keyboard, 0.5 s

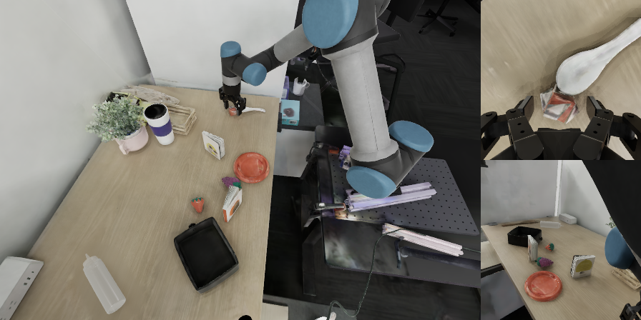R -35 741 827, 0 100 -1, 78 -1 -63, 66. Camera 766, 0 81 59, 100 0 0

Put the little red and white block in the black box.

> x40
